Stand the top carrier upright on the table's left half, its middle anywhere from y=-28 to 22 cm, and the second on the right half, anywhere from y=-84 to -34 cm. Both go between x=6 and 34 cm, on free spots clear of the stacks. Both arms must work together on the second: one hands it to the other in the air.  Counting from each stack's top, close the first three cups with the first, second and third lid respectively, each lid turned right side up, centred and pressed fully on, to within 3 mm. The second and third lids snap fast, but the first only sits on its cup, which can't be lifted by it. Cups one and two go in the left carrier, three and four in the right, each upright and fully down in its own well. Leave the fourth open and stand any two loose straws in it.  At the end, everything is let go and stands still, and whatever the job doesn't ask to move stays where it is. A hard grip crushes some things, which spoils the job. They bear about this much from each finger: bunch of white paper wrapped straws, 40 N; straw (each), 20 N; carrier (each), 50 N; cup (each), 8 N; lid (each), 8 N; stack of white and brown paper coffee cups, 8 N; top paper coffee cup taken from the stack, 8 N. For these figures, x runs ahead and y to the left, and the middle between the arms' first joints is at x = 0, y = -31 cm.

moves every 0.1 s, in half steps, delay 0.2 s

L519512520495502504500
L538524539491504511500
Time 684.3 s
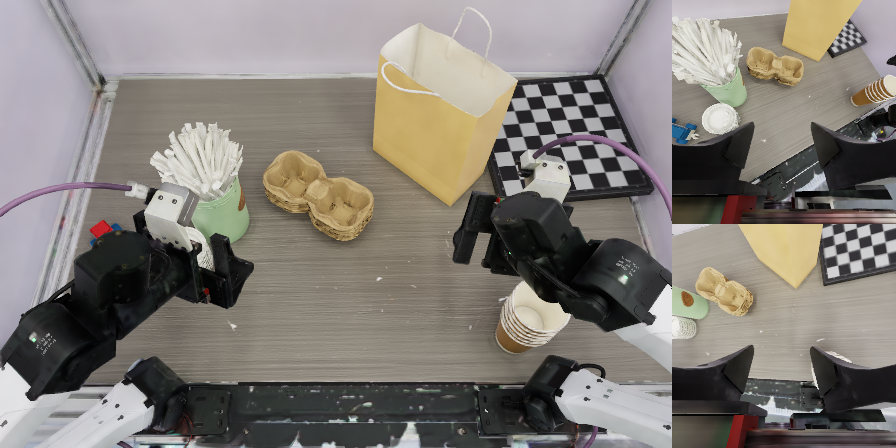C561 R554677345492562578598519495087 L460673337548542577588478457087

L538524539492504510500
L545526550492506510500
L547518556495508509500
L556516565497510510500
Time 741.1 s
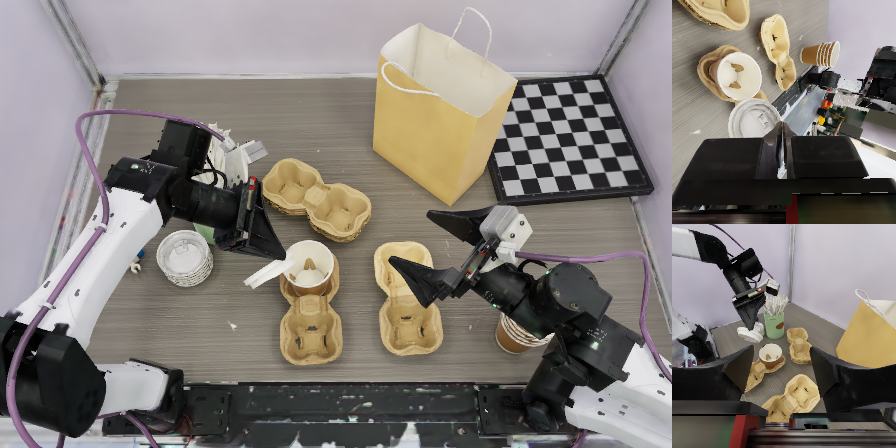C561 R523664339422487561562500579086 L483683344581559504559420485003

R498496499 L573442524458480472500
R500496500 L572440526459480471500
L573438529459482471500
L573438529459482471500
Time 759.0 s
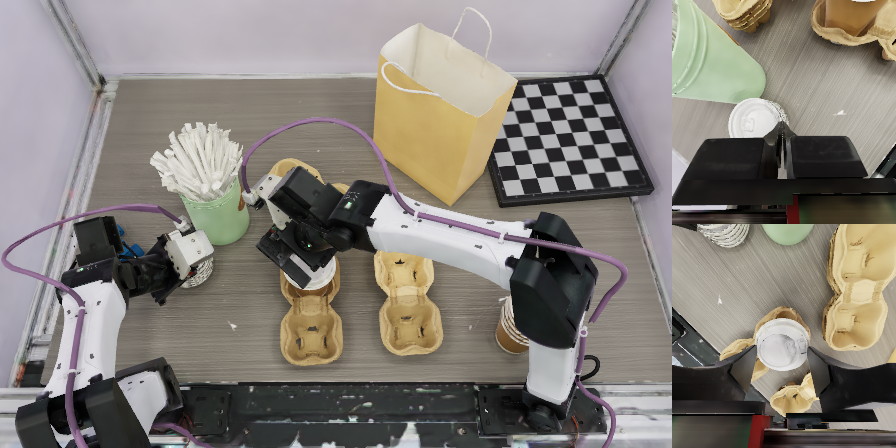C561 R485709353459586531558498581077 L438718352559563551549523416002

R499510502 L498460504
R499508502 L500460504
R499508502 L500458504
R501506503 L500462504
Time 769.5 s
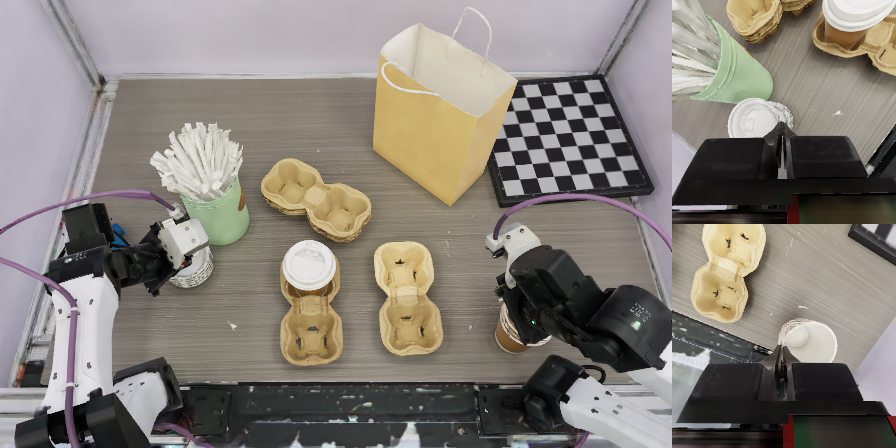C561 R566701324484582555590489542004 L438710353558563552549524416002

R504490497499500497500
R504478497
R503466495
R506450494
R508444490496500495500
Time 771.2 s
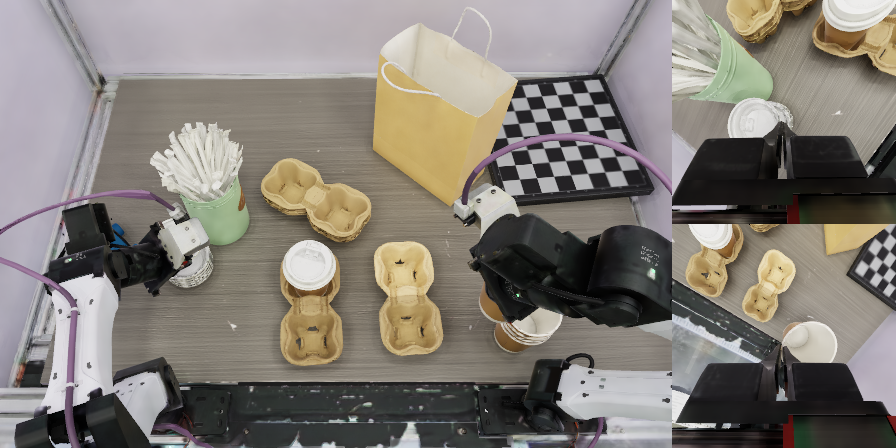C561 R548673322476583551583490555004 L438710353558563552549524416002

R420504499509494500500
R413506500510492503500
R409508500510492503500
R435502503509496505500
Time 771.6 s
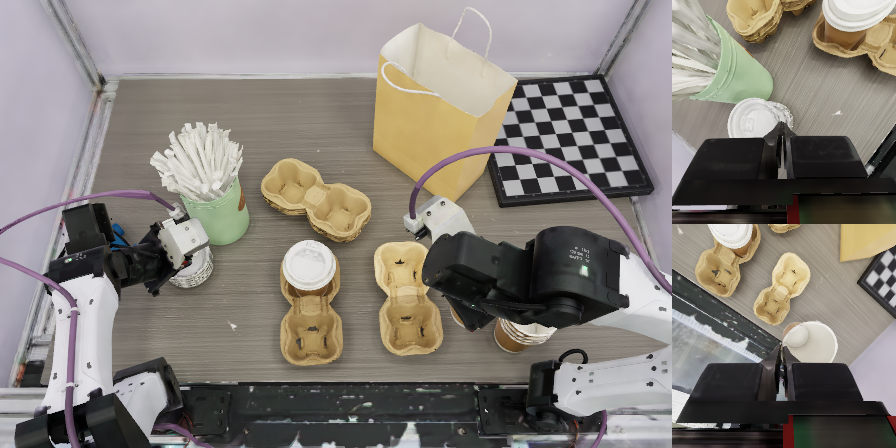C561 R536677321477584549579487560004 L438710353558563552549524416002

R432502503509494505500
R430500503511492506500
R414506498510488503500
R432506499508490502500
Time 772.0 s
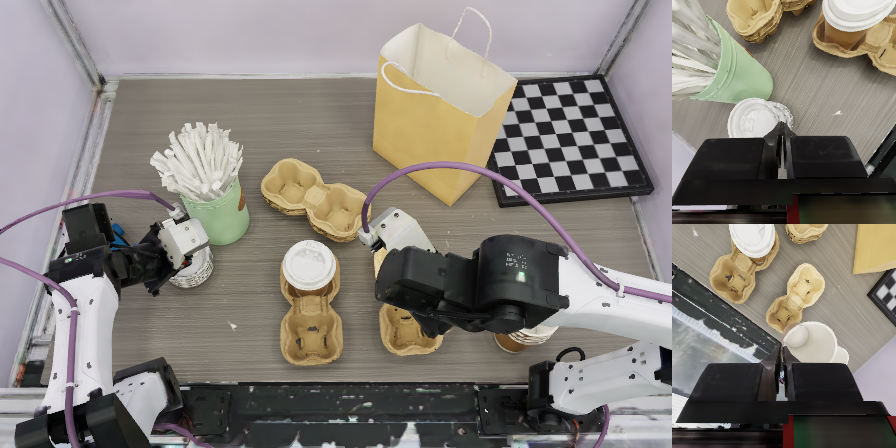C561 R525680320475584548576486563004 L438710353558563552549524416002

R432506499508490502500
R429504500510488503500
R414508494510484503500
R431506496508488502500
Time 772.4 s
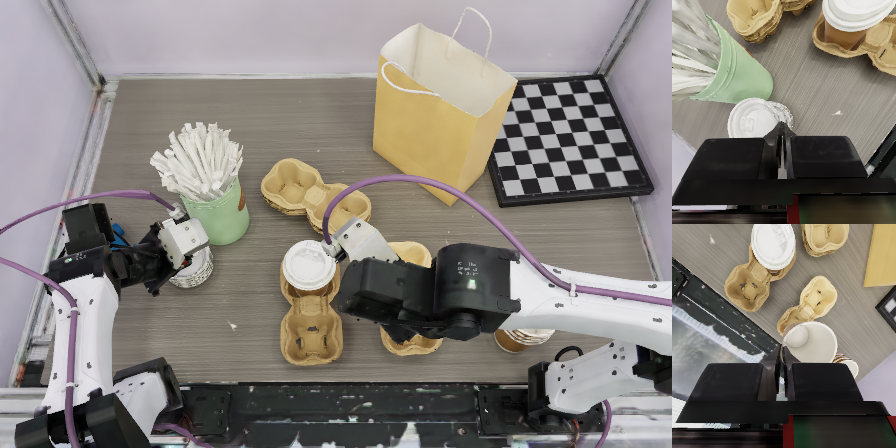C561 R515683320473584548573486567004 L438710353558563552549524416002

R429508495508488502500
R427504496508486502500
R411506492508482502500
R430506491506486501500
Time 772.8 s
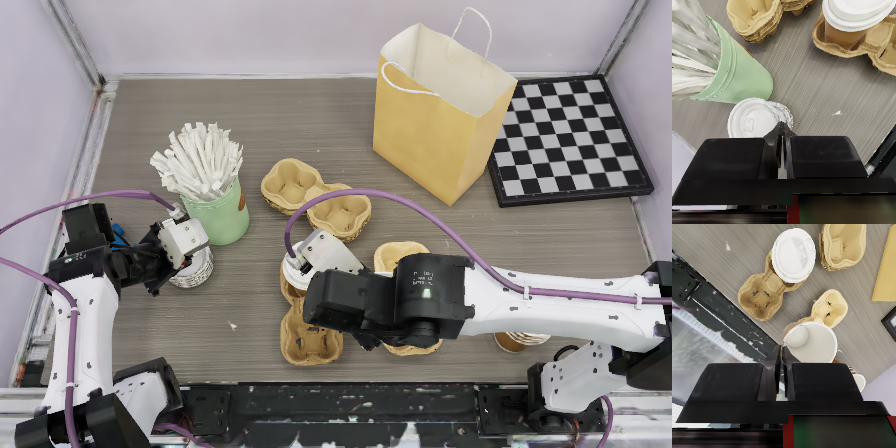C561 R504687319470583547569485571004 L438710353558563552549524416002

R432510490506486501500
R432510490506486501500
R424508488505484503500
R432510487504486502500
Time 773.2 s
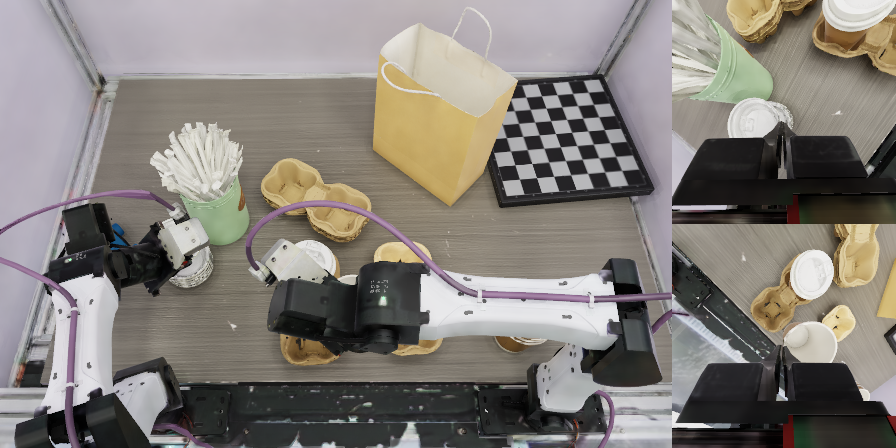C561 R494691319468583546564483575004 L438710353558563552549524416002

R448514487504488500500
R459510487504490502500
R464508487504492502500
R466508488504492502500
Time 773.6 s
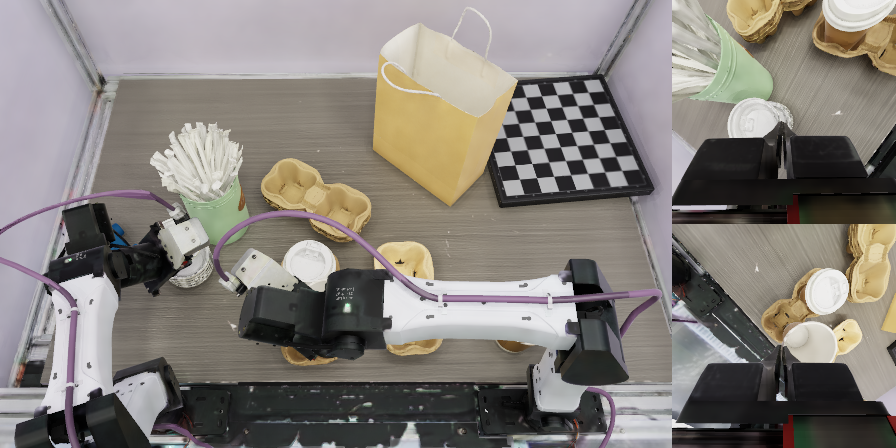C561 R485695318466583545560482578004 L438710353558563552549524416002

R470508488504494502500
R474506490504494502500
R476502489504494502500
R476502489
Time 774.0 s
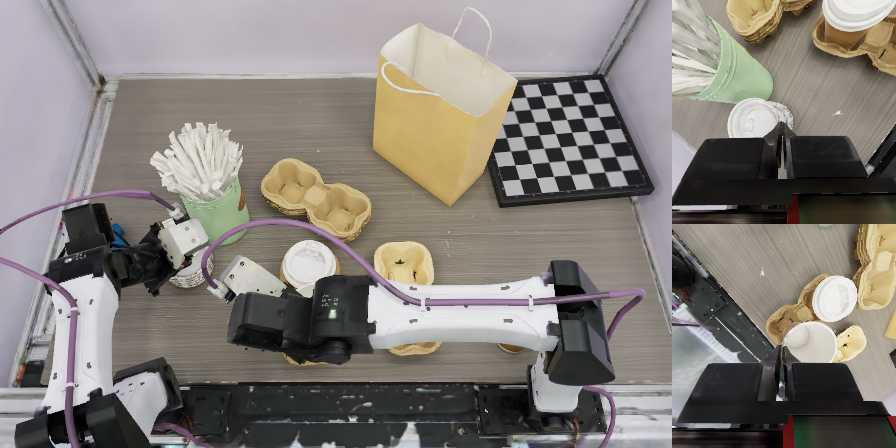C561 R482698318465582545559482579004 L438710353558563552549524416002

R477504487
R480502487
R485496490
R490492490
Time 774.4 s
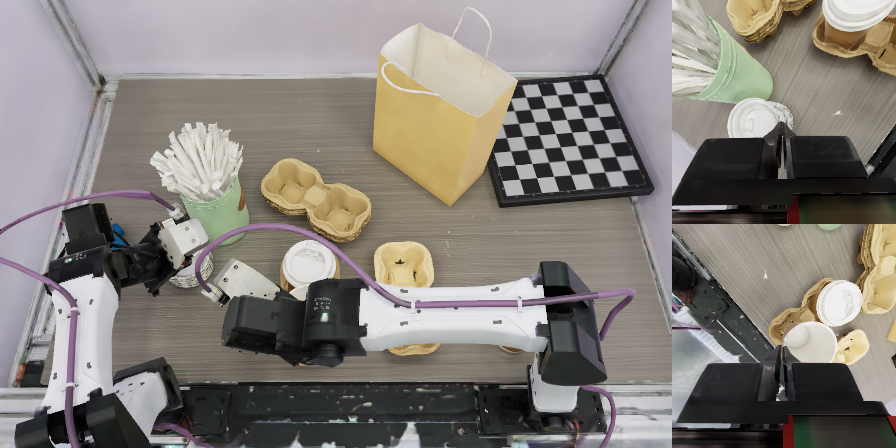C561 R479700318465582545558482579004 L438710353558563552549524416002

R491490491
R491490491
R493490492
R493492492
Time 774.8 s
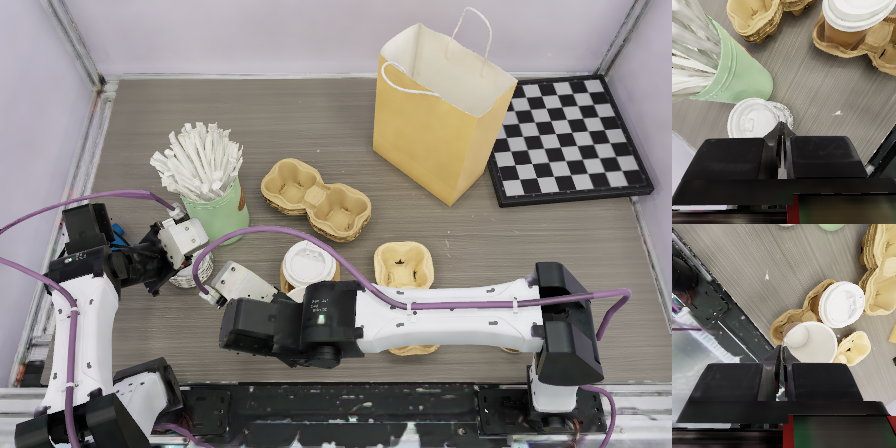C561 R479700318464582545558482580004 L438710353558563552549524416002

R500496496
hold
R505502503
R507502504
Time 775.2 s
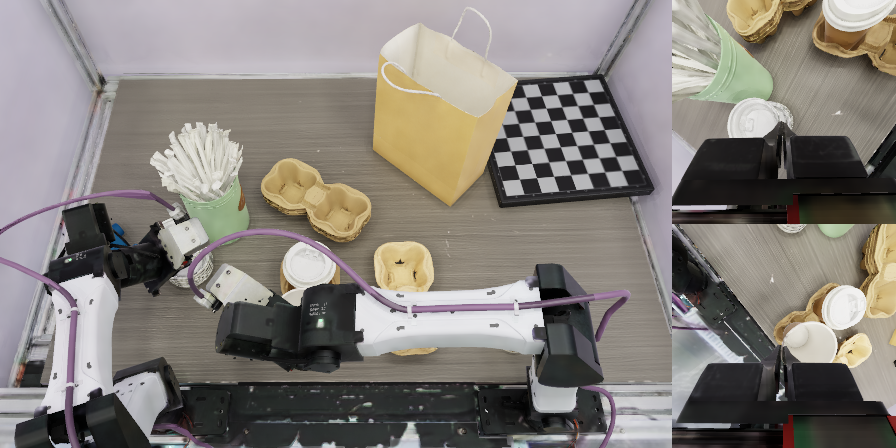C561 R477698316462581544557483580004 L438710353558563552549524416002

R507502504
R507500504
R505500503
R504500502
hold
